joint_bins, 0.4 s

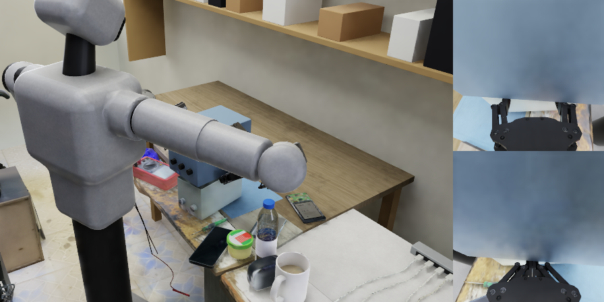R joints 40 87 -69 -111 49 -2 47, 305 -190 120, 14 81 -57, 98 -18 -2, 0. L joints -35 37 53 -99 -23 16 -56, 340 -64 121, -10 -87 -49, -98 16 -9, 72. Camera -657 -843 831, 74 49 -47, 56 -83 1

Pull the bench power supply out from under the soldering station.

129 127 128 129 128 129 129 0 129 128 128 129 127 126 127 255
